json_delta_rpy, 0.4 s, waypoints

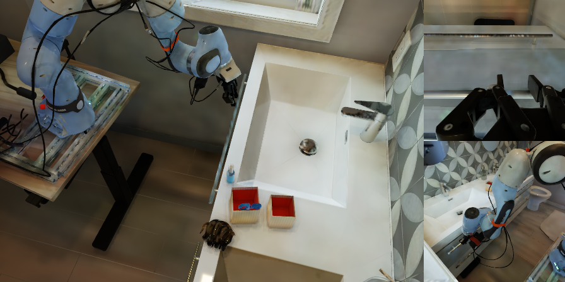R 516 350 -123, 29 5 -96, -15 99 0, 42. Camera 790 -544 930, -22 52 -82, 92 39 0

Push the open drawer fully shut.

{"arm": {"position": {"x": -0.2, "y": 0.1, "z": 0.1}}}
